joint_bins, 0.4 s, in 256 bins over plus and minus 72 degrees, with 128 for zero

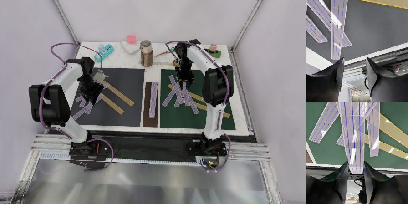R joints 17 115 101 -80 1 10, 318 -199 110, -6 -2 -100, 14 -99 1, 27. L joints -2 92 68 -67 0 28, 242 315 91, -3 0 -100, -50 -86 1, 40. Camera -199 -35 866, 49 1 -87, 1 -100 -1

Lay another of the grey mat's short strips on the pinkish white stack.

149 132 133 127 128 157 62 140 129 126 131 128 145 122
